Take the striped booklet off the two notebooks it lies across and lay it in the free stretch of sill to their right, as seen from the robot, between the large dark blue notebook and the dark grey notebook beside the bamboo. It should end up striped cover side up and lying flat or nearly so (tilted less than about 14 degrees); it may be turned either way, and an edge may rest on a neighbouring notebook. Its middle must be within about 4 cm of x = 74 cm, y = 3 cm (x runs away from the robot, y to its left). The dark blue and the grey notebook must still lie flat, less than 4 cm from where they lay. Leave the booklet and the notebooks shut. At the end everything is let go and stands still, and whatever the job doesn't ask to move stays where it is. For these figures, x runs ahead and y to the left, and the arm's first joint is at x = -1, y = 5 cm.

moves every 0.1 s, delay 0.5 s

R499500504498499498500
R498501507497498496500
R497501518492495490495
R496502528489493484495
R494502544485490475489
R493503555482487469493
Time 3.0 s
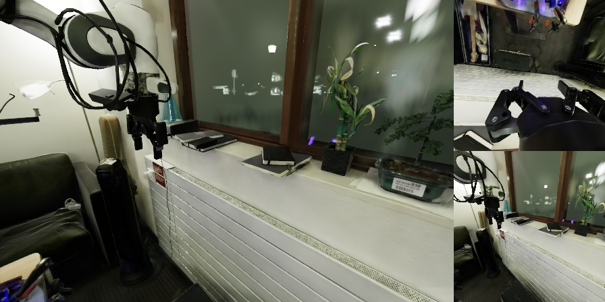C519 R443549380491600504419491558087e369454293

R492503564482485463488
R493503569483484461494
R494503572486482459489
R495503572488481458494
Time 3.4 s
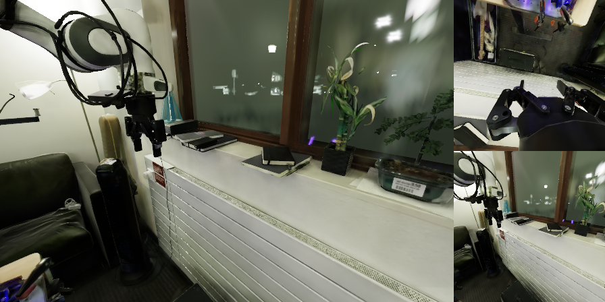C519 R442549385504600494415506552082e369454296

R496503571490480457489
R496502572493479456494
R495501574497478457489
R494501575500476458494
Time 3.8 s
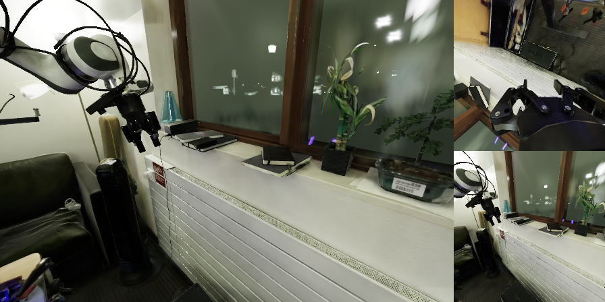C519 R438550406550584481420554528066e373455309

R493501574503474460495
R493501573504473461500
R493501564506475467500
R494501556506478473500
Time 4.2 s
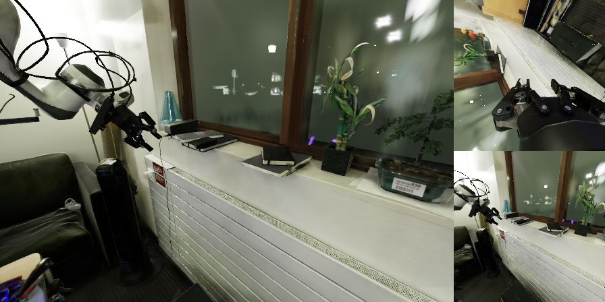C519 R436551426586551493449586505054e378459325

R496499541505484481500
R498496529505488486500
R499493517504494491500
R500492509504497495500
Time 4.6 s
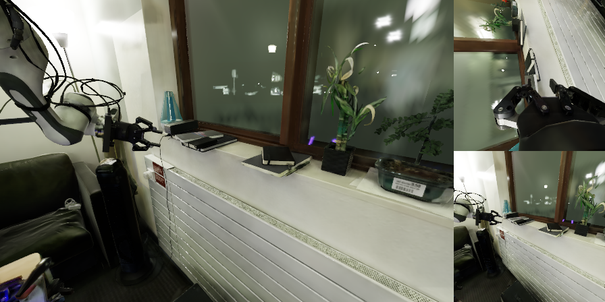C519 R434552444596519518481598497051e381464337

R500492504503499497500
R500493502503500497500
R500494501502500497500
R500494501502500498500
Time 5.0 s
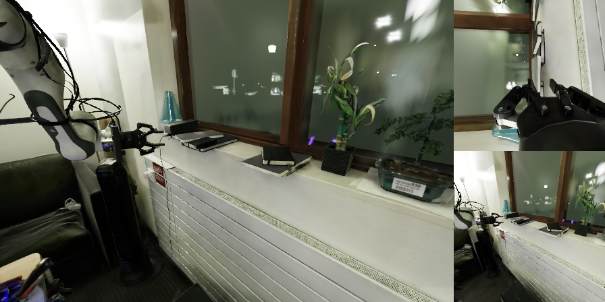C519 R433553455594504534497600497051e384469345

R500496501
R500498501
R501499500
hold
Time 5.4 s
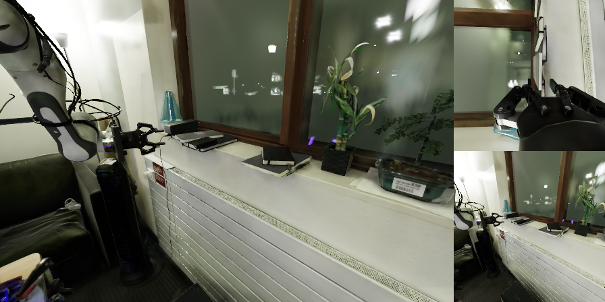C519 R433552455594502534499600499051e384469345

hold
hold
hold
hold
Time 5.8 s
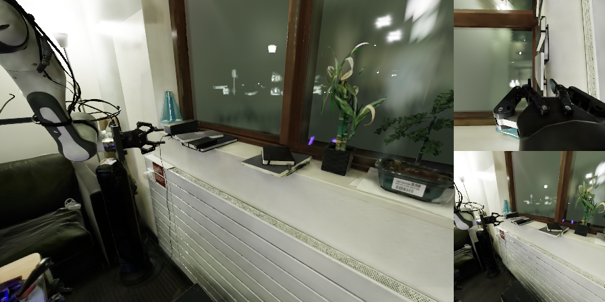C519 R433551456594500534500600500051e383470346

R506503502
R512506503
R527511508
R540516513
R547516517
R550515519
R543511518
R536507517
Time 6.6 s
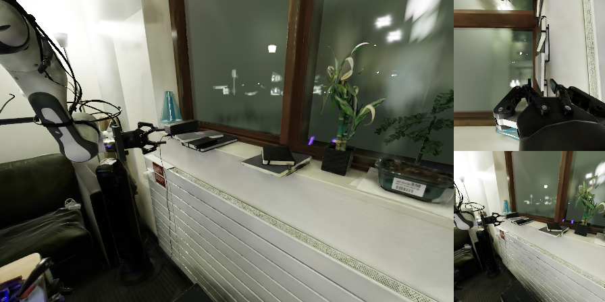C519 R437552456594499534501600500051e385471347

R524505514
R516504511
R509504508
R505504505
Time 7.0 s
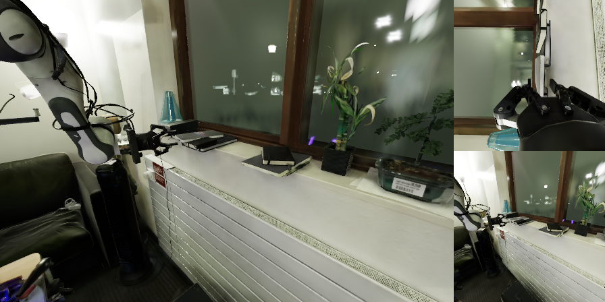C519 R450555460594498533502600500051e389474350

R504504504498499502460
R504504503498499502460
R504504503498499502460
R504503503498499502460
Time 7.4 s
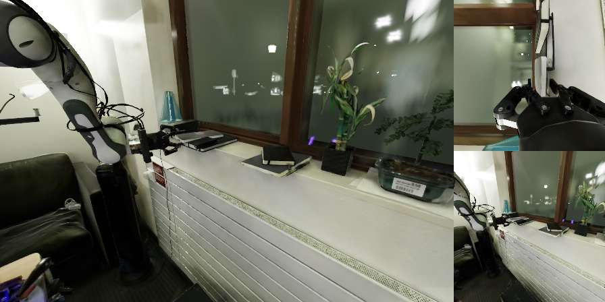C519 R455555462594498533502600501051e391476351

R504502502498499502470
R503501501499500501479
R501501501499500501488
R499501500499500501488
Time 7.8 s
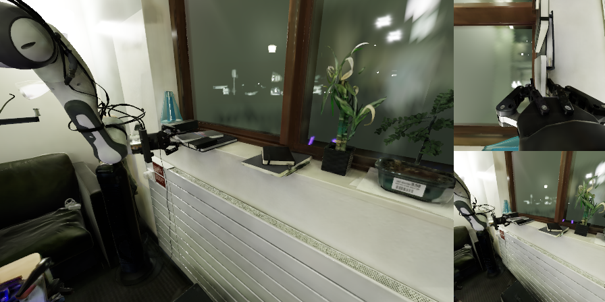C519 R455556462594498533502600501030e391476352

R499496500499500501488
R498492499
R498478497
R497463494
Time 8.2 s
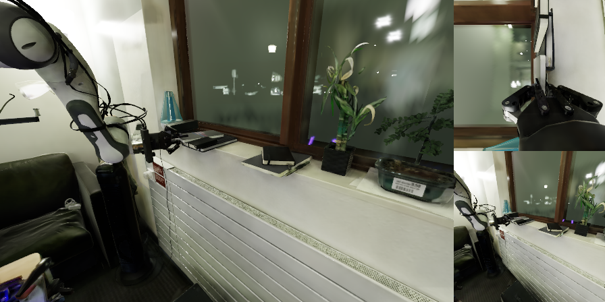C519 R456556463594499534501600501012e392476351

R502446482500499500490
R508433469501499499490
R522435449501497499490
R533442432500496499490
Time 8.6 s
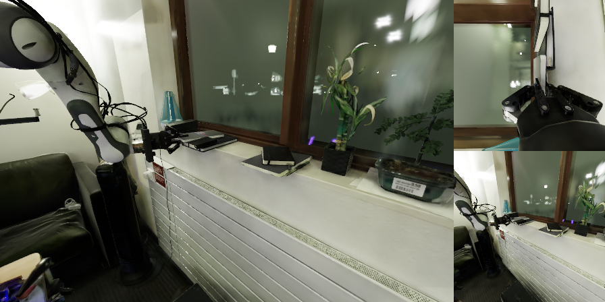C519 R456556464594500534500600500012e392475350

R544459422500494499490
R550471418501492498490
R553482418503492499490
R552488421504492500490
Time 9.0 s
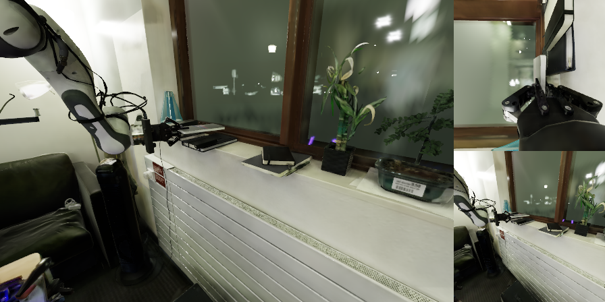C519 R461541460593501537499600499012e390468340

R549490427505492500490
R546488433505492500490
R537487448505494500490
R529486460506495500490
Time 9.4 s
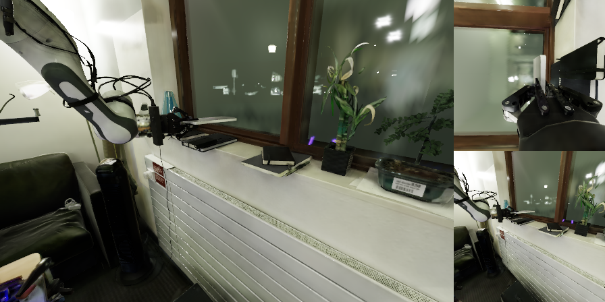C519 R476535443590502544500600496012e388461327

R516489480506496500490
R508494495506497500490
R504506504506498500490
R504518509506499500490
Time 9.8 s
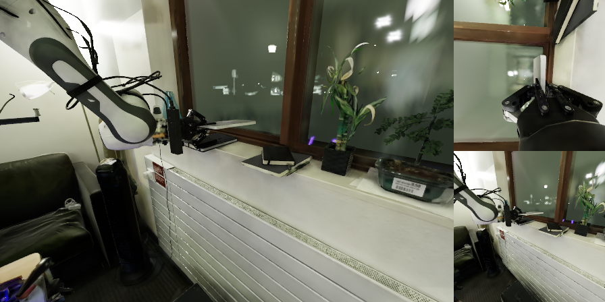C519 R495536421586503551500600495012e388458318

R505527509506500500490
R507531510507500499490
R505523510507500499490
R503514510507499498490
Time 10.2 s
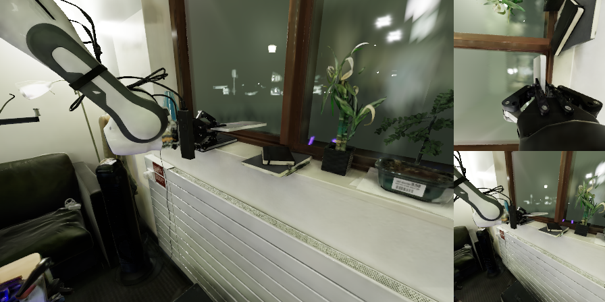C519 R499537417585503553500600495012e390458317

R502500510507499498490
R501491509508499498490
R500485508508499498490
R499484507508500497490
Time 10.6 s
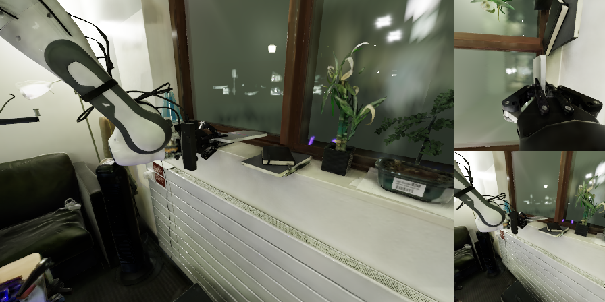C519 R500550418585505552498600494012e394460322

R499484506507500497490
R499485505507500497490
R498488504506500498490
R498492502504500499490
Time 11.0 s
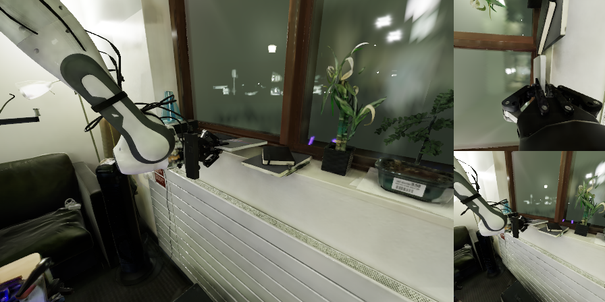C519 R501553419585505553498600494012e397462324

R499496500
R500499498
R501500497
R500500497
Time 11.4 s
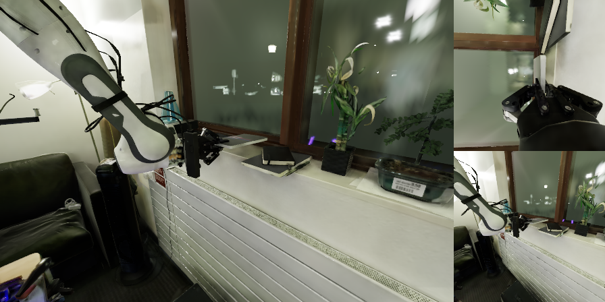C519 R501550420585501553500600498012e397462324

R500500498
hold
hold
hold
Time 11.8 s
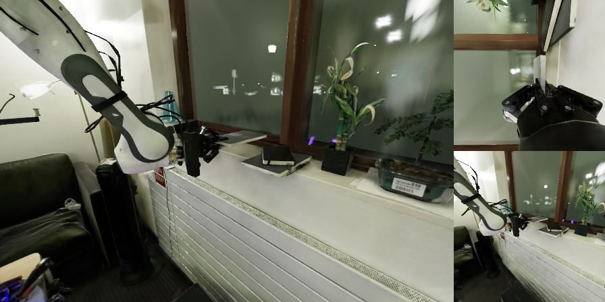C519 R501549421585500553500600501012e396462325

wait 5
R498505497
R497512495
R497520495
R497527496
R499529499
R501529502
R502523504
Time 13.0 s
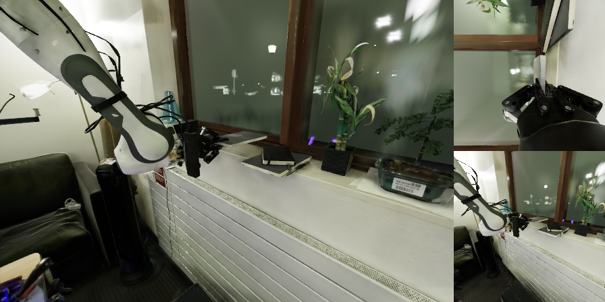C519 R500550420585500553500600500012e397462325

R502517505
R502511505
R502506505
R502505505501498500540
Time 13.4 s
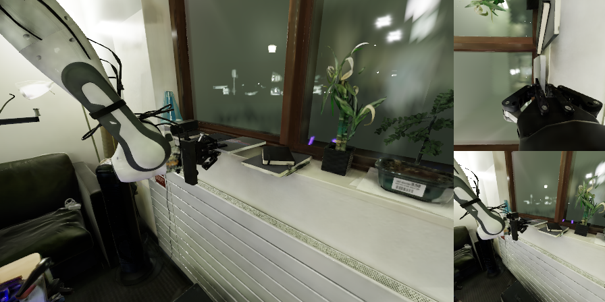C519 R499557418585500552500600499012e398463327

R502504505501498500540
R503505505501499500539
R503506504500499500530
R499508501500499501521
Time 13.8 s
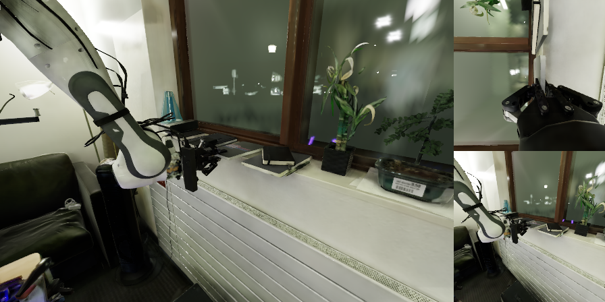C519 R499560418585500552500600499012e400464328

R494509499499499501512
R483509491
R472509484
R459507475
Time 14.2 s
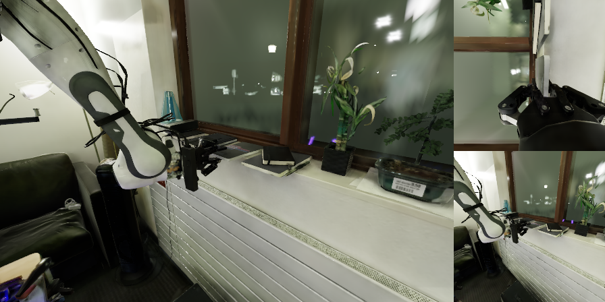C519 R499559418585499552501600501039e400464328

R451503468
R455500469
R463498473
R477498481
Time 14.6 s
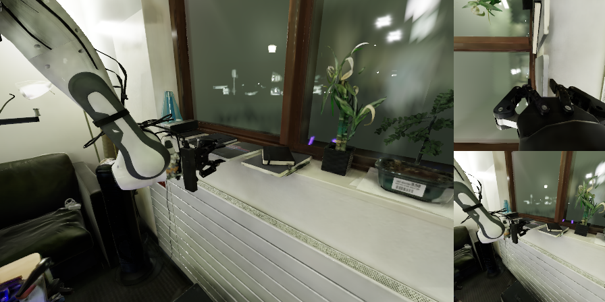C519 R496560416585499553501600500051e398463327

R487499488
R493501492
R496502495
R497503496
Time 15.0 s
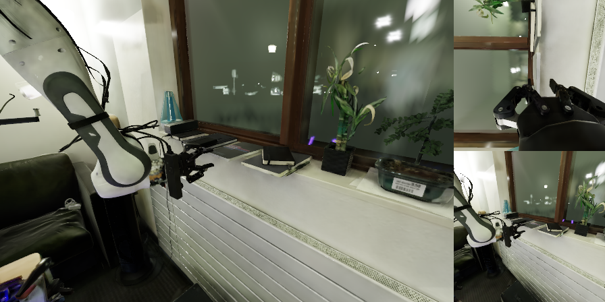C519 R485561411584499554501600500051e394461324

R497504497
R498503498
R498502498
hold
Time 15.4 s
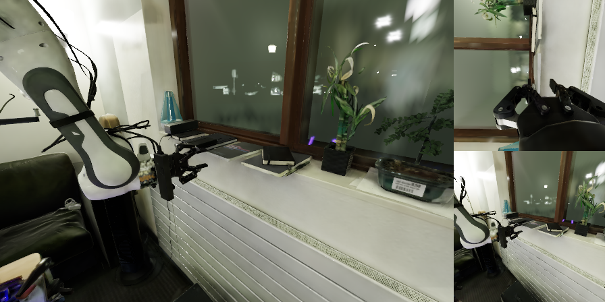C519 R482560408584499554502600500051e391459322

hold
hold
hold
hold
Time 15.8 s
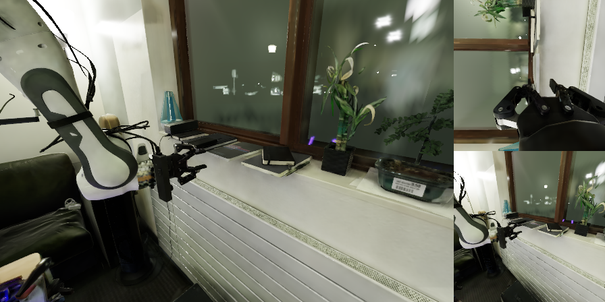C519 R481561408585500553500600500051e391459321

hold
hold
hold
hold
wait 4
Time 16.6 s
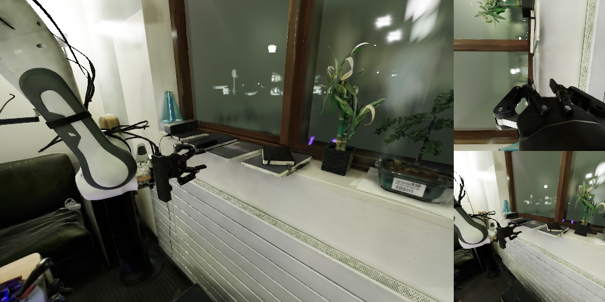C519 R481561407585500553500600500051e390459321

hold
hold
hold
hold
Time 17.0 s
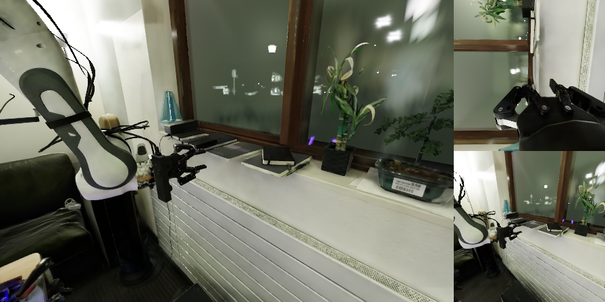C519 R481561407585500553500600500051e390459321

hold
hold
hold
hold
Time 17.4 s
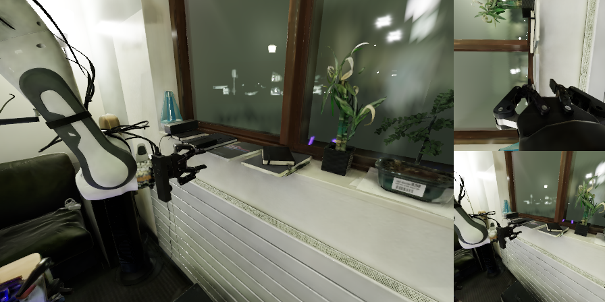C519 R481561407585500553500600500051e390459321

done
